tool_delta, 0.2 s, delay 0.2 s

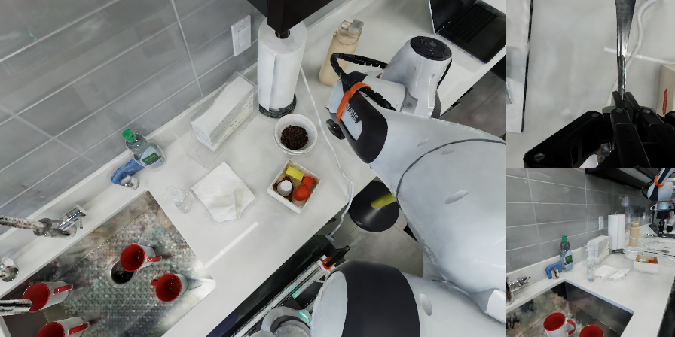R 306 666 328, 1 100 -2, -62 0 -78, 7. Camera 849, 0 94 33, 100 0 0

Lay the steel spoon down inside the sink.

R483581461501498497493
